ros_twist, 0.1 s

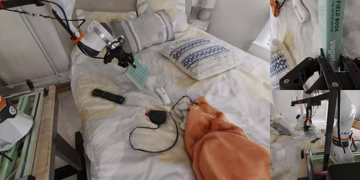R 633 228 105, 58 -37 -73, -59 43 -69, 26. Camera 398 -432 590, 25 66 -71, 93 -36 -1

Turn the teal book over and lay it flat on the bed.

twist: {linear: {x: 0.020, y: 0.000, z: -0.011}, angular: {x: -0.02, y: -0.02, z: 0.00}}
gripper: {position: 0.000}
